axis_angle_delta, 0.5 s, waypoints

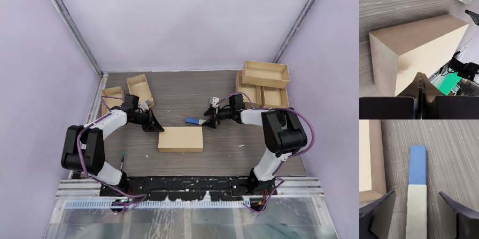R 341 -101 53, 17 91 -38, 98 -18 -1, 61. L 268 124 89, 15 -72 -67, 19 -65 74, 0. Camera -113 16 856, 49 2 -87, 0 -100 -3

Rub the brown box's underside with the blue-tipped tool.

right position: 0.3 0.5 -4.5; rotation: -0.06 -0.87 -0.49 0.9; gripper: 6.0
left position: 0.3 -0.1 -0.8; rotation: -0.49 -0.77 0.41 0.1
